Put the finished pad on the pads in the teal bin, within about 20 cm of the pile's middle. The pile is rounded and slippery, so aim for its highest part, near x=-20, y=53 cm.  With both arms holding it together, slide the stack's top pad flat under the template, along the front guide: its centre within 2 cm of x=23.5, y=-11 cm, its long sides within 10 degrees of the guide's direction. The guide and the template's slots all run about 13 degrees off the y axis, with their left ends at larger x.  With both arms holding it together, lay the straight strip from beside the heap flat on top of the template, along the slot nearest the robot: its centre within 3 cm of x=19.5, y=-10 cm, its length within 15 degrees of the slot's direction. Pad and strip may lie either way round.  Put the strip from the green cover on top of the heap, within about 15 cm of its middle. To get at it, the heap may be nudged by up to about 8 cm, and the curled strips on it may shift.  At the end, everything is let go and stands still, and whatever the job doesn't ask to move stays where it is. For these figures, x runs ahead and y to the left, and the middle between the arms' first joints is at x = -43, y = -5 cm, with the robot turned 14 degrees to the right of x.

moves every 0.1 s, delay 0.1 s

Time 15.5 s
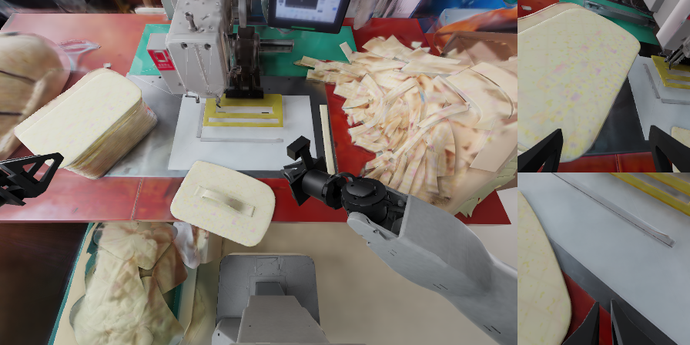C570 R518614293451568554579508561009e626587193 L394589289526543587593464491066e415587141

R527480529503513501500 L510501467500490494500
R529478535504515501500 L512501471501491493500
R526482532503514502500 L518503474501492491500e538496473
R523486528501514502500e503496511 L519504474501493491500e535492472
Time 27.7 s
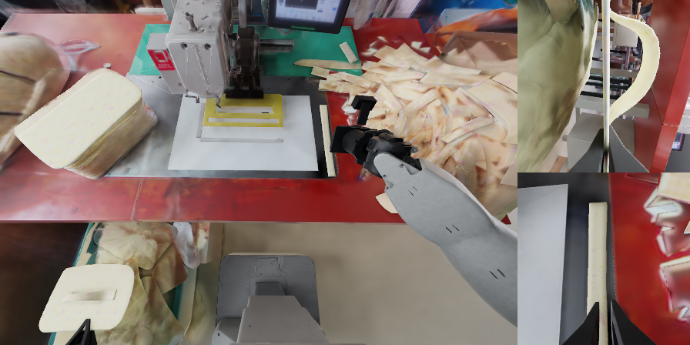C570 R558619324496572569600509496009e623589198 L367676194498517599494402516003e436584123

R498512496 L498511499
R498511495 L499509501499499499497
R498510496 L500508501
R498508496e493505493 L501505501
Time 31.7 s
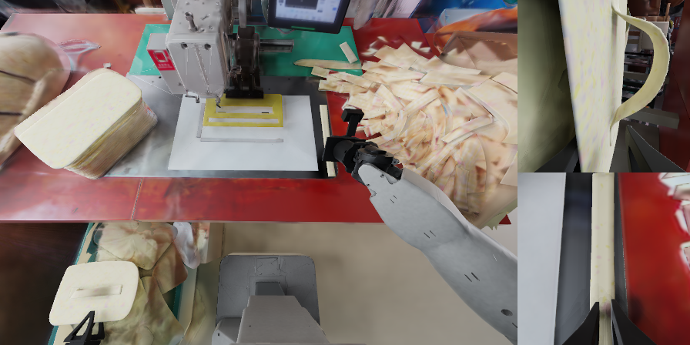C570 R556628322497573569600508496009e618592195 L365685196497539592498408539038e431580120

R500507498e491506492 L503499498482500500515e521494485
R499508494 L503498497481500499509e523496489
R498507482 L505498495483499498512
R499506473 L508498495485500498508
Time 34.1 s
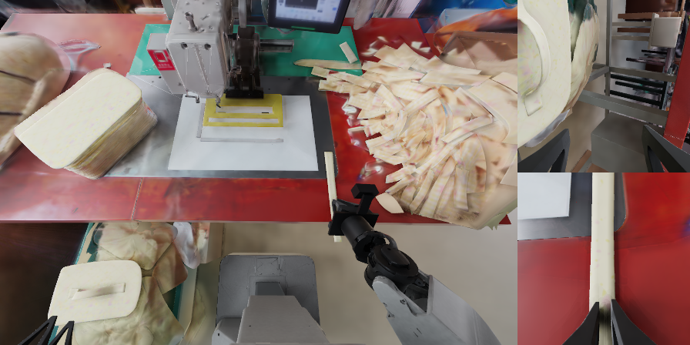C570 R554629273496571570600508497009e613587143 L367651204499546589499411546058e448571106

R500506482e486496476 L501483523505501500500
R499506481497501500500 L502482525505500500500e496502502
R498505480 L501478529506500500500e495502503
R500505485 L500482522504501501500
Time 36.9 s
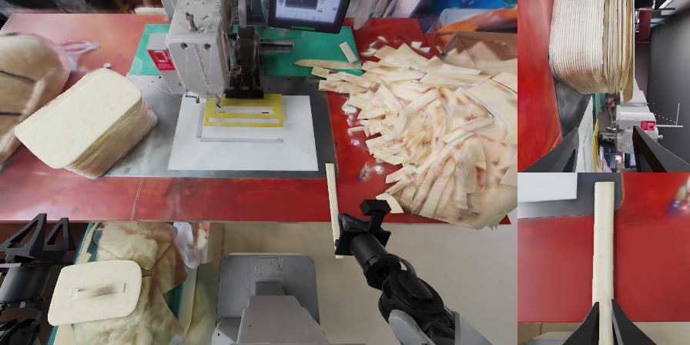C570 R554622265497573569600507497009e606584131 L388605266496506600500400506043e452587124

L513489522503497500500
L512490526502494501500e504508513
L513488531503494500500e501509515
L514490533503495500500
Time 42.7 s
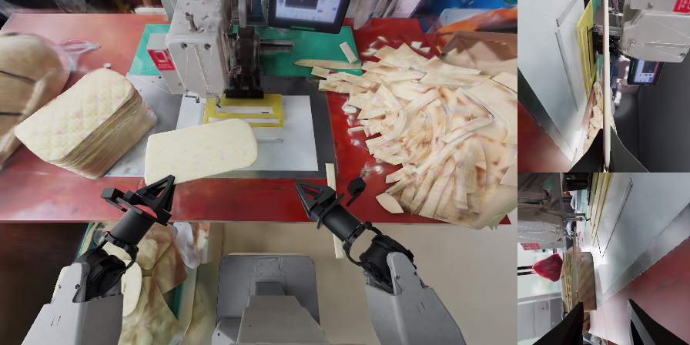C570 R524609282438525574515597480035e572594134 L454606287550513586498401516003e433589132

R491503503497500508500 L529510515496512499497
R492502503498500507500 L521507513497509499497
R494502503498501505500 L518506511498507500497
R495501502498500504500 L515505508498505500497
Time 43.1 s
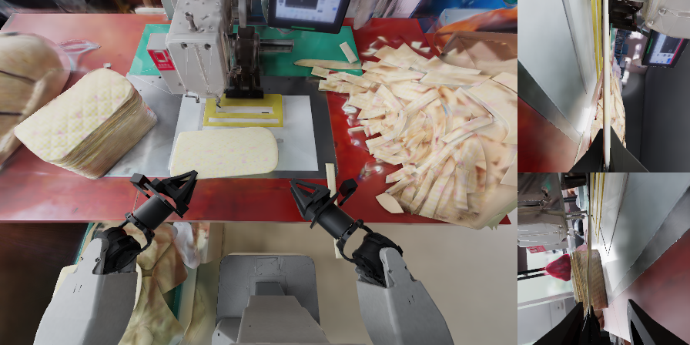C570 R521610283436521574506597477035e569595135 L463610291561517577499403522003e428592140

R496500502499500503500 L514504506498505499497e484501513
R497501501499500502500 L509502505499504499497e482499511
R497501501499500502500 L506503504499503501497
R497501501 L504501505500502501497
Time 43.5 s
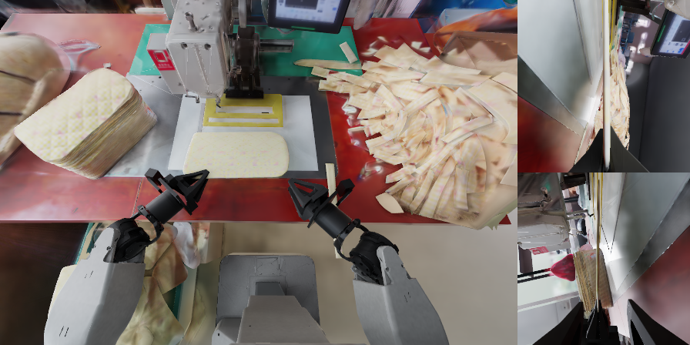C570 R520610283435520574502597475035e567595135 L468612292566519573501403525003e424593144

R497501501500500502500 L507501505499502500497
R497500501499500502500 L508502504499503499497
R496500501499500502500 L508502504499503499497e491500509
R497500502 L505501503e489499507
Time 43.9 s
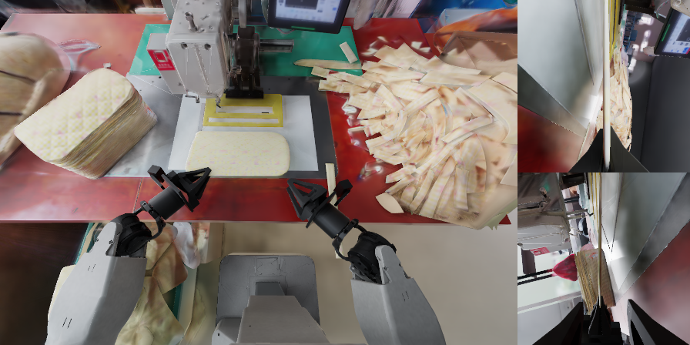C570 R519611283435520573500597474035e566595135 L471614293568520570501404527003e423593147

R498499501e505501502 L502499502
Re505501501 L501498501
L500498501
L500498501
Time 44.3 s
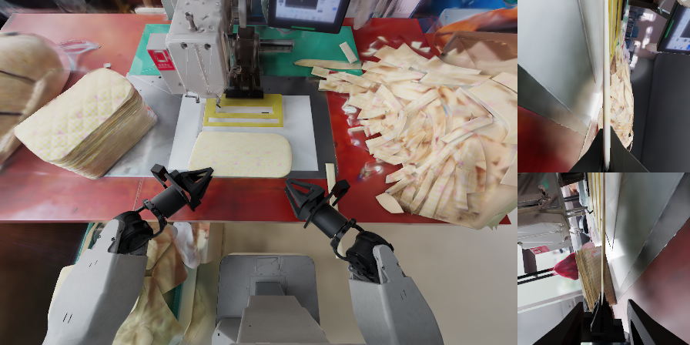C570 R518611283434519573499596474035e567596136 L471614293568521570502404527003e421593148

hold
hold
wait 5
R497501503 L500500500500500500506
R494502506
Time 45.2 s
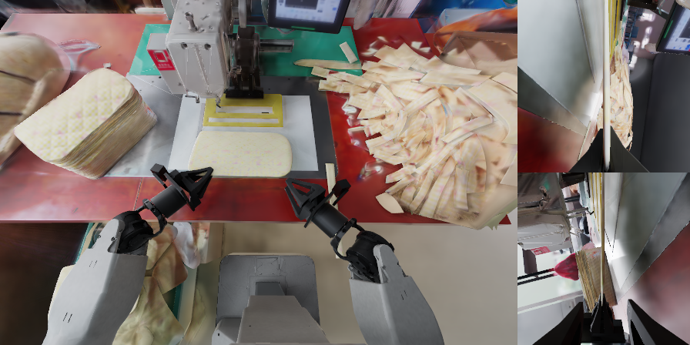C570 R518611284435519573499597474035e566596137 L471614294568520570501404527003e421593148

R487503511500500501495
R483504515500500501495
R483503515500500501492
R486502514500500500492
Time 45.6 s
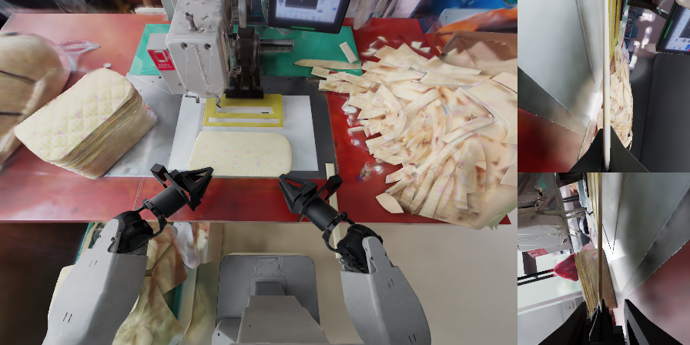C570 R513612288434519573498597474028e565598141 L471614294568520570501404527003e421593148

R492502509500500500492e504505511
R494502505500500500492e507503508
R498501502500500499492
R501502501500500499492 Le495498501
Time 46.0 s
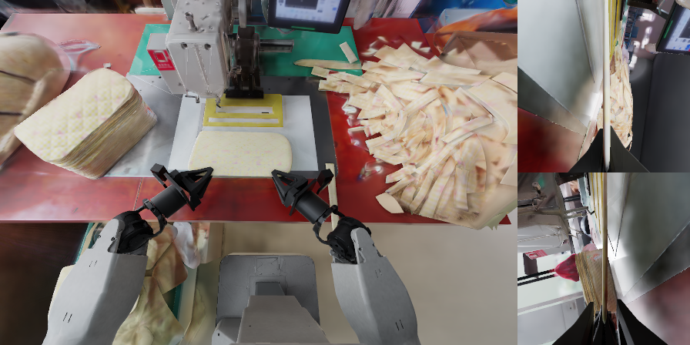C570 R511612291435519573499597474014e564599144 L471614294568520570501404527003e421593148

R500501500500500500494 Le495498501
R499500499500500500495
R499500499500500500495
R500501499500500500495
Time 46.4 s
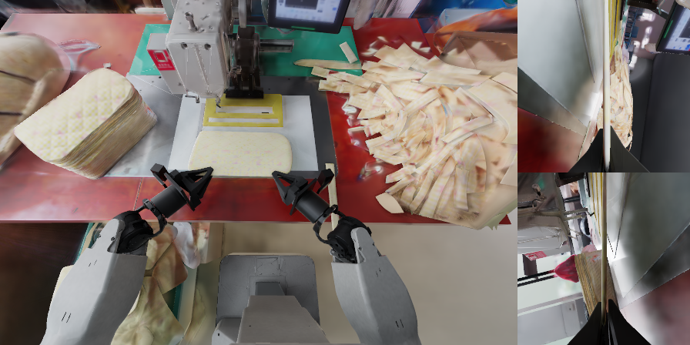C570 R511612291435518573498597474003e565599144 L471614294568520570501404527003e420593148

R500501499
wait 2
R500501501499500500506 L500501501
R500501502 L500501502
R500503508 L500502508
R500506513499499499500 L500504513499500501500
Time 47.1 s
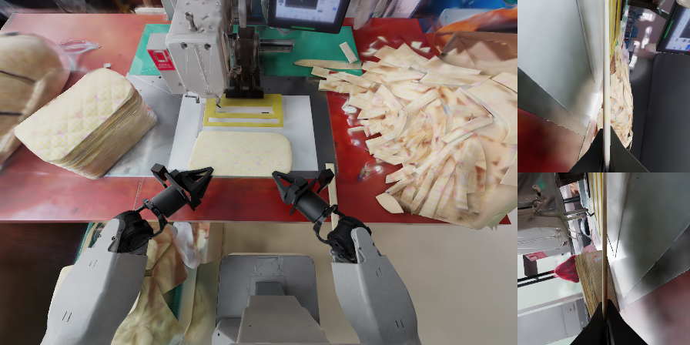C570 R511613293435519573498596474003e565600147 L471614295568521570501404527003e420594151

R500508521499498499500e505508524 L500506520
R500508525499497498500e506509529 L501506523499499501500
R501508527498497497500 L501506525499499502500
R501508526497498496500 L501507525498500504500
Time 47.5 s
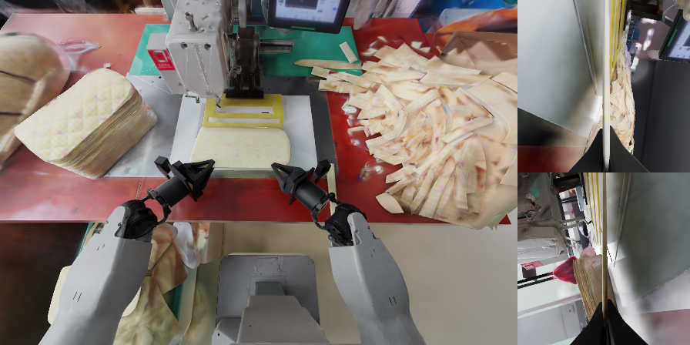C570 R511615301433521572500596472003e565603154 L471617302567523570502404529003e420596157

R501509525496498494500 L501507525496501506500
R500509525495497492500 L500508526495501508500
R500508526495497491500 L499507526495502509500
R500510526494497490506 L499508525494502510500e504507532
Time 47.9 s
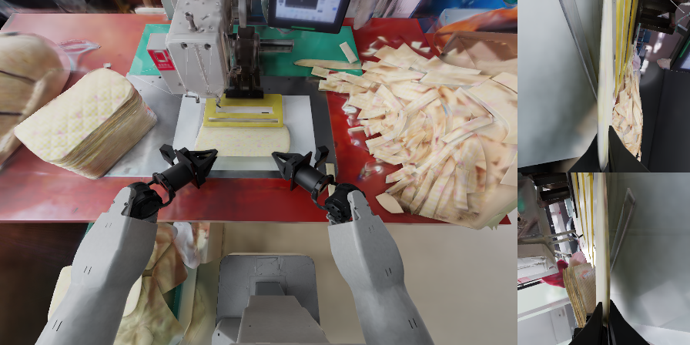C570 R512618311434530569507594466005e566605166 L472619312566530569508406534004e421598167

R500512523494497489500 L497511523494502511506e505506530
R500514521494498489500 L498512522494502511506
R500512521496498490506 L499509522495502511506
R501510522496499490500e505501529 L499507522496502511506
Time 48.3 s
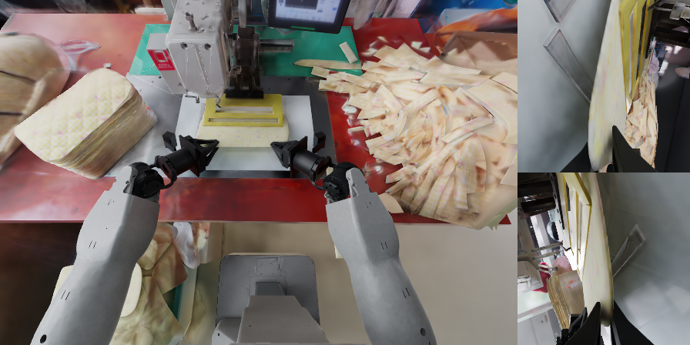C570 R511621319435542564519589459009e566606178 L471623321564544563520411542012e422600178

R502509521497499491506e506501528 L499507521497502509506
R501508520498499492500 L499505520498502508506e508503524
R501506513499499495506 L500503513499501506506e509503515
R502504512499500495500 L500502511499500505506
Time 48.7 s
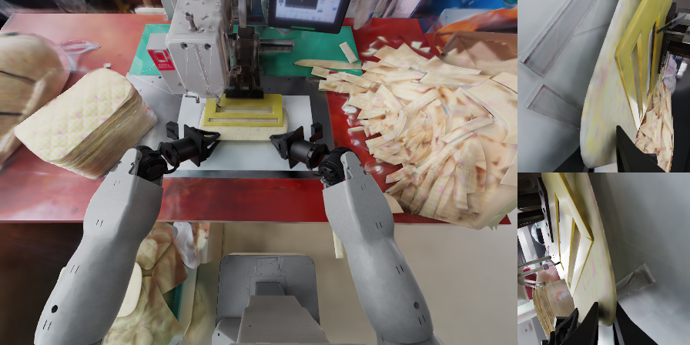C570 R511623325437548562524587458011e566607185 L471625326561550562526414544017e422601185

R502504511499500496500 L500502511499500504500
R502504511499500496506 L500501511499501504500
R502504510499500496500 L499501509500501504506
R502504509499500496500 L499501509500501504500
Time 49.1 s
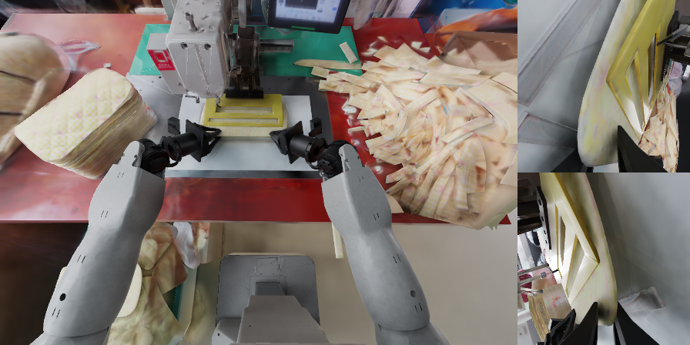C570 R511624328438550561527586457012e567607189 L471626330560552561528415545018e424601189

R502505509499500496500e506499512 L499501509500501504500
R502504508499500497500e507499511 L499501508500500503500
R501503507 L499501507500500503506
R502504506500500497500 L500501507500501503500
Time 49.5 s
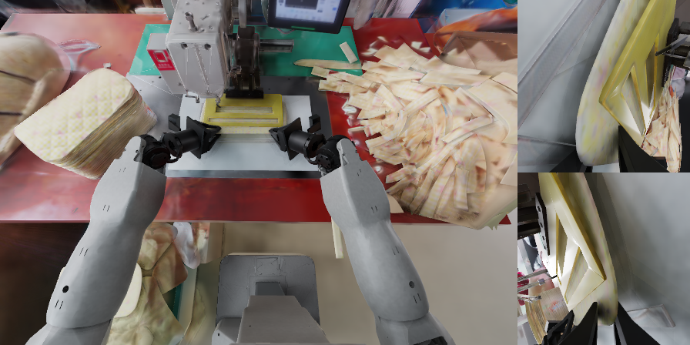C570 R511624330439551561528585456012e567606192 L471626331560553561529416545019e424601191

R502503506 L501499507
R502503504 L501499507
R502503503 L501499506
R502503503 L501499506
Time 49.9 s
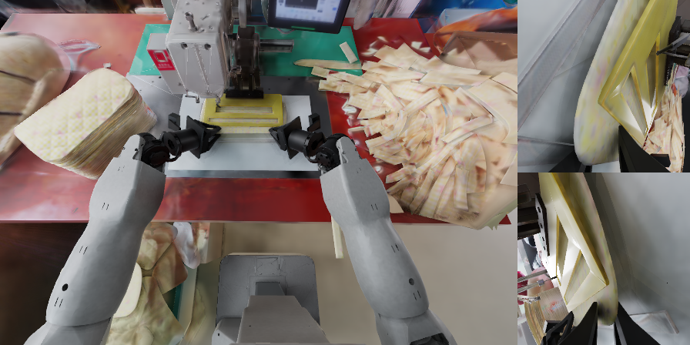C570 R511624331439551560529585457012e568606192 L470626331560554559531416545019e424601192

R502503503 L501499506
R502503503 L501499506
R502503503 L501499506
R502503503 L501499506
R502503503 L501499506
R502503503 L501499506
R502503503 L501499506
R502503503 L501499506
R502503503 L501499506
R502503503 L501499506
R502503503 L501499505
R502503503 L501499504501499502507
R502503503 L501498503
R502503503 L501498502501499502514
R502503503 L501499501501499502507
R502503503 L501498502
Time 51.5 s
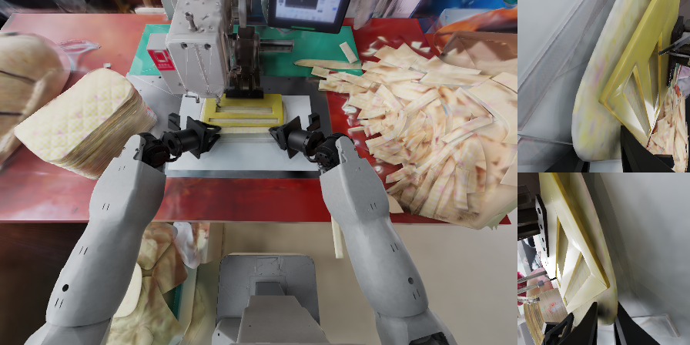C570 R511625332440552561530585457012e568606193 L470627331558556559533417545025e424601192

R502503503 L501497502
R502503503e506499505 L501498502
R502502502e507499504 L501498502
R502502503 L501498502
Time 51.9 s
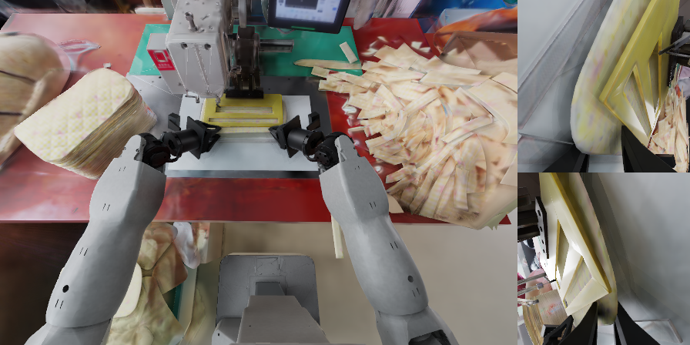C570 R511625332440552561530585457012e568606194 L470627331558555559533417545025e424601192

R502502503 L501498502
R502502502 L501498502
R502502502 L501499502
R502502502 L501498502
R502502502 L501498502
R502502503 L501498502
R502502503 L501499502
R502502502 L501499502
R502502502 L501498502
R502502502 L501498502
R502502503 L501498502
R502502503 L501498502
R502502502 L501498502
R502502502 L501498502
R502502503 L501498502
R502502502 L501498501
R502502502 L501497501500500499505
R502502502 L501496501500500499505
R502502503 L501496503500500500506
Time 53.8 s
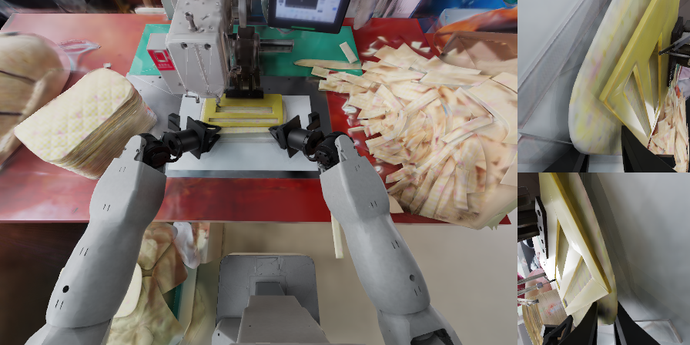C570 R511625332440552560530585457012e569606194 L470627331558555560533417545025e424601192

R502502502 L501496504500500500506
R502502502 L501496506501500500505
R501502502 L501496509501500499505
R501502503 L501495510502500499505
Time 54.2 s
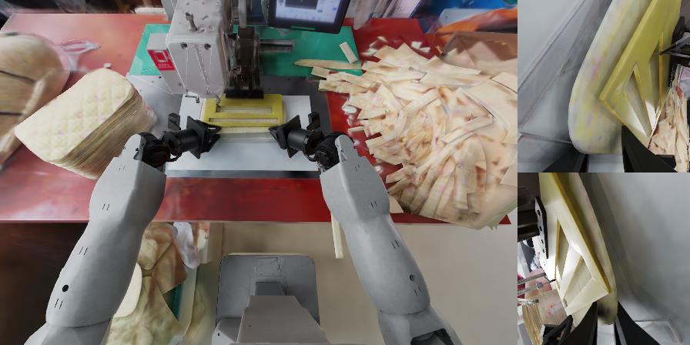C570 R511625332440552560530585457012e569606194 L470627331558556559533418546025e424601192

R502502503 L502494511502499499505
R502502502 L502494511502499499505
R501502502 L502494511502499499505
R502502503 L502494511502498499505
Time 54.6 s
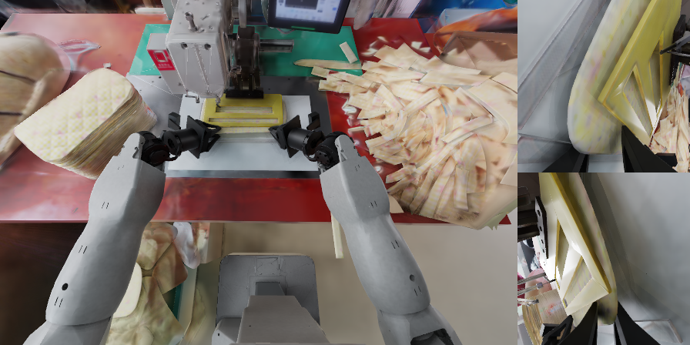C570 R511625332440552560530585457012e569606194 L470627331559557557534418546025e424601192

R502502503 L502494511502498499505
R501502502 L502494511502498498505
R502502502 L502494511502498498505
R502502503 L502494511502498499505
R502502502 L502494511502498499505
R502502502 L501494511502498498505
R502502503 L502494511502498498505
R502502503 L502494511502498498505
R502502502 L502494511502497499505
R502502502 L502494511502497499505
R502502502 L502494511502497499505
R502502503 L502494511502497499505
R501502502500500500490 L501495508502497498500
R502502502 L501496505502497499500
R502502502500501500490 L499497500502497499500
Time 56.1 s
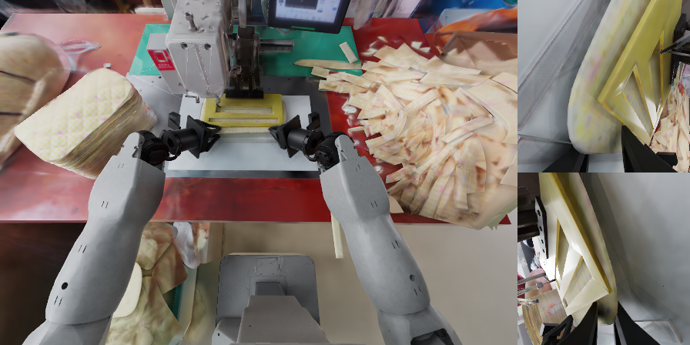C570 R511625332440552560530585457012e569606194 L470627331559557558534418546025e423601192

R502502502500502499490 L496498494502498498500
R501502502499504499490 L492498489
R502503502499505499490 L489501483
R502503501500505499506 L485497482
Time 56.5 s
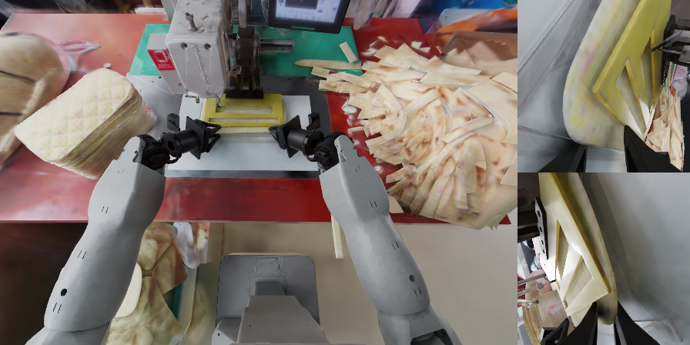C570 R511625332441552562529585456012e569606193 L469624330559553561530415544029e422601189

R502503501500504500500 L482495479
R504503499500503500514 L482486477
R506503497499502500506 L482479476
R509501494 L486482479500500501500
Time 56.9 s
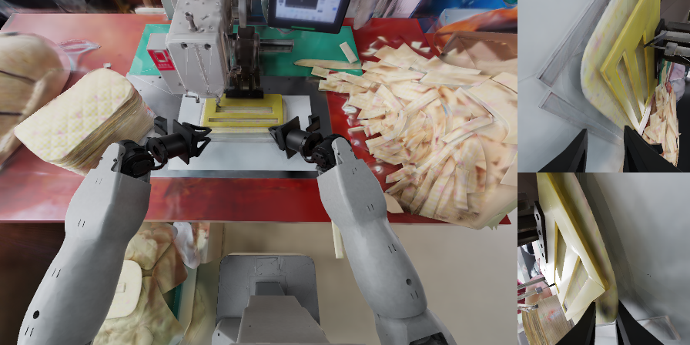C570 R511626331444554563529584454021e569606192 L463618323559553561530415544029e418599183

R511498491e512500490 L491487483501499501500
R513495486e516500486 L498496487501499500500
R514493483 L502501489501498499500
R514483479 L502502491501498499500
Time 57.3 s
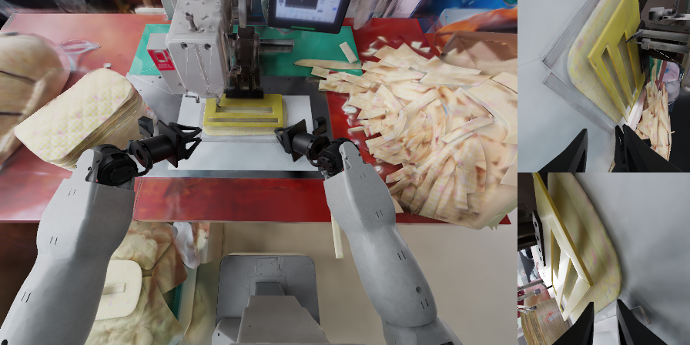C570 R517625328445554564529584454018e572606188 L460613320557550565528414542029e417598178

R516475478501499501500 L504502491501498499500
R508481484 L502502494e513504492
R510484482503498497500 L501502494500498500500e514504491
R513484475504497493500 L503501494501498499500
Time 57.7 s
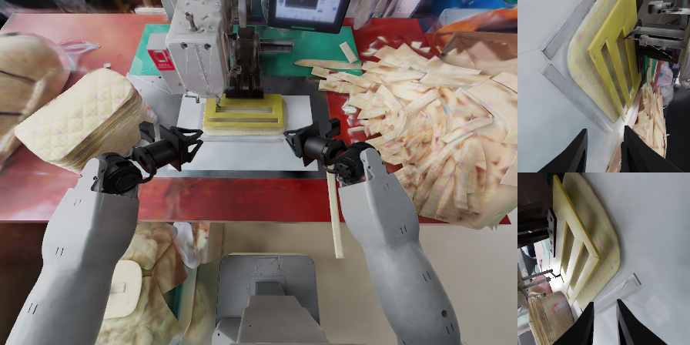C570 R522618322446555564531584454018e577606182 L461613319555548568525412541029e420599174

R509485479504497495500e526496485 L504501493
R511491477505496492504e532494484 L502503493500499500500
R513492471506495487500 L502502493501498500500
R510490477505496491500 L502502494
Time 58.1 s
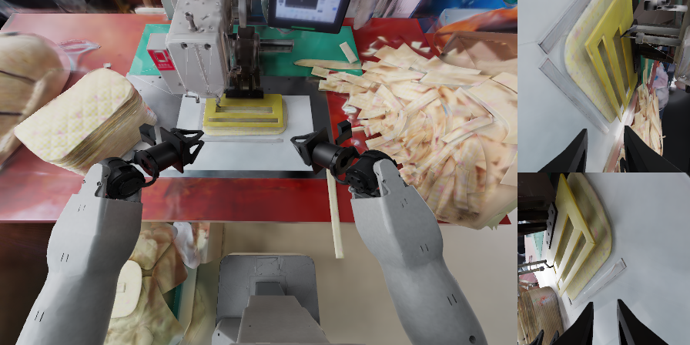C570 R528612313452558567545581462021e586604176 L462611317554545571523411539029e423600172

R509494474505495491500 L503503493500499499500e511502491
R511493471507495487500 L502502493501498499500e512502490
R507491475505495491500 L502501494
R509494474504495491506 L503503493500499500505
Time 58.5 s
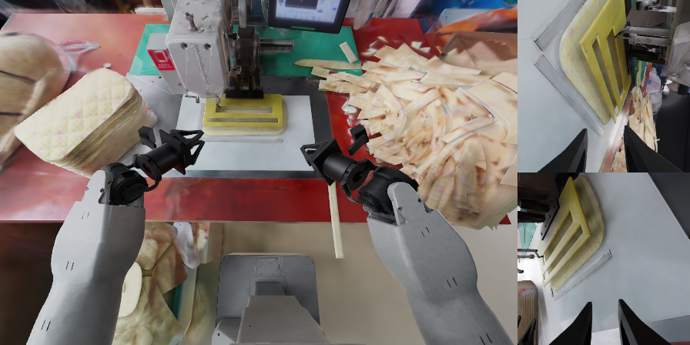C570 R533610304459560569559575470021e596601169 L463611316553541574519409537029e426601169

R511493471506495487506 L502502493500498500505
R506490476505495491500 L503502494
R507498472503494491500 L504502493500499499500
R511499469505494487500 L502502494501498499500
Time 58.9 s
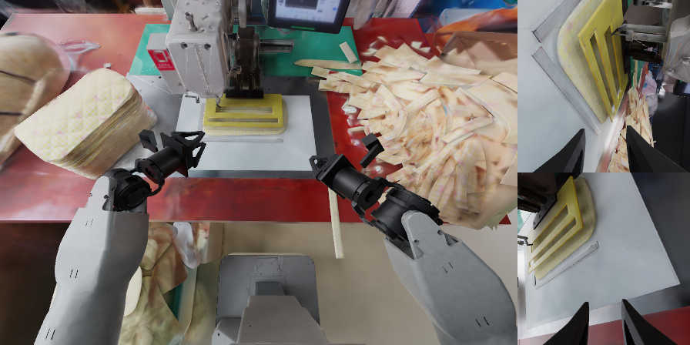C570 R537608297466561571571566477026e605597163 L464610315551540576518408536032e429601166

R507497474504495490500 L502503494
R506508470501495491508e514487477 L503503493500499500500
R507511469501496489508e510487473 L502502494501498500500
R505511467500496490505 L503501494
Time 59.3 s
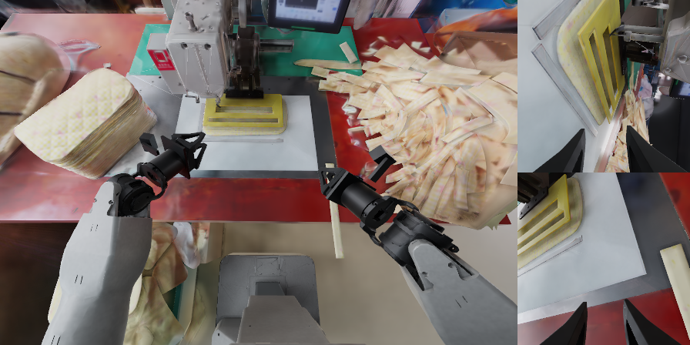C570 R542608287474562574583553484033e612592156 L464609314549537579515407534032e431601164

R505515465499495489505 L503503493500499499500
R509515466499495487500 L502502494500499499500
R508515467499495488500e506485471 L503502494500499499500
R507516465499496489500e501485466 L503502494501498500506
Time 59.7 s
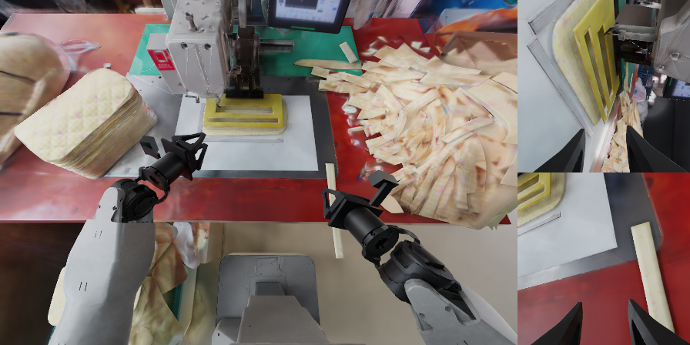C570 R547613275483566573593536488037e617586147 L465609313547534581512406533032e433601161

R505518462499496489500 L503502494501498500506
R504517463499496490500 L503503493500499499500
R508514470499496490508e501484473 L503503494500499499500
R507511476499497492508e492489472 L502502495
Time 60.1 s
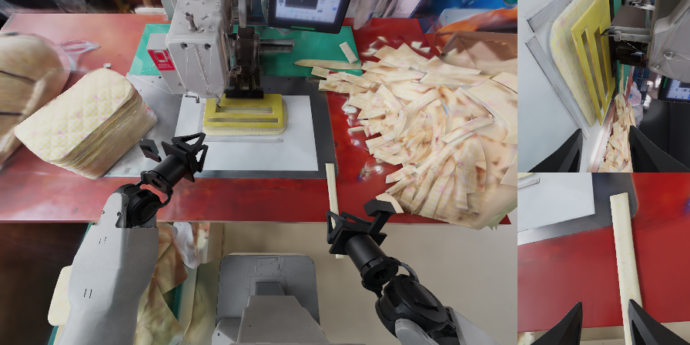C570 R551619264493568573598519492040e619580137 L465608312545531584510405530037e435601159

R500511477498498495505 L503502495500500500500
R497510479497497497500 L503503495
R500507484498497496500e494493483 L502504495499500500500
R502505489499498497500e489495483 L502504496
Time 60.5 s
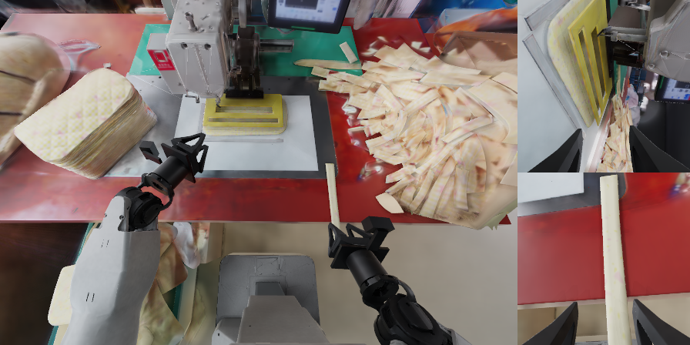C570 R552622258497568573599511494044e617577130 L466608312544530585509405529037e436601158

R498505488498499499500 L502503496
R496506488498499500500 L502503496499500500500
R499505490499498498500 L502503496
R500505490499498498500e493495488 L502503497
